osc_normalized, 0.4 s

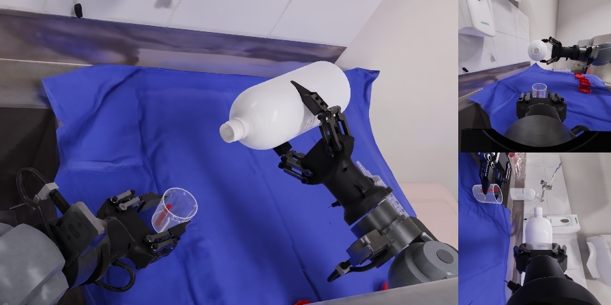R 489 -333 189, 93 37 5, -5 -1 100, 82. L 410 -198 53, 41 -87 -26, -90 -43 0, 47. Camera 4 213 702, 51 -55 -66, -34 -84 43

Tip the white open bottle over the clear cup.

[0.055, -0.073, -0.047, 0.242, 0.075, -0.035, -0.48, 0.004, 0.002, -0.047, 0.000, 0.000, 0.000, 0.02]
